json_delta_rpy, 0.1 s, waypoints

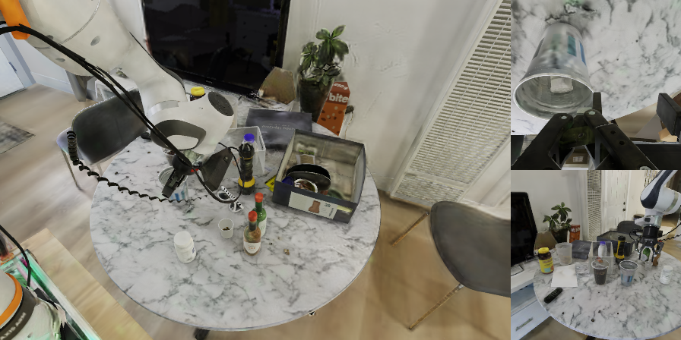R 426 43 158, -23 44 -87, -92 -38 6, 57. Camera 128 -468 762, 59 41 -70, 59 -81 2

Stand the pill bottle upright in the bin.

{"arm": {"position": {"x": -40.1, "y": -52.0, "z": -5.2}, "rotation": {"roll": -6.1, "pitch": -4.2, "yaw": -10.3}, "grip": 0.72}}
